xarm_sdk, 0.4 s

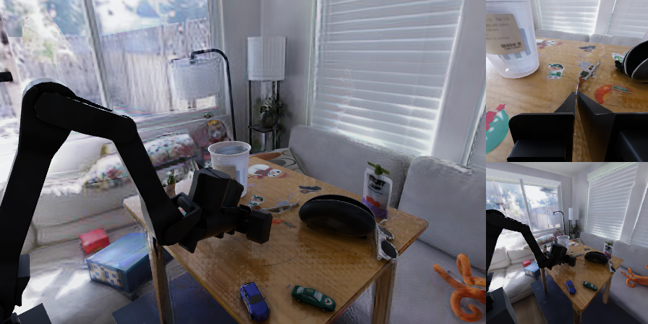R 479 -21 29, 91 22 -36, 23 -97 0, 1. Camera 52 -456 404, 64 67 -37, 71 -70 -3
arm.set_servo_cartesian([478.7, -21.0, 28.9, 179.4, -68.8, 14.0])
arm.set_gripper_position(10)

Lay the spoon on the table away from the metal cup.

arm.set_servo_cartesian([478.0, -20.8, 27.9, 178.9, -68.2, 14.5])
arm.set_gripper_position(334)
